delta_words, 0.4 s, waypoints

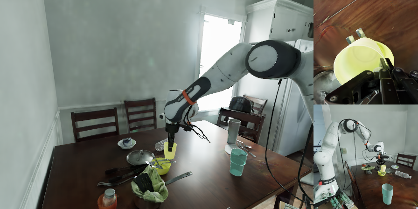R 92 467 823, -2 100 3, -8 3 -100, 4. Camera 622, 1 24 97, 100 -3 0

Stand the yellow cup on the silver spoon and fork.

R left 33 near 2 tipnear 2 tipleft 1 close 4
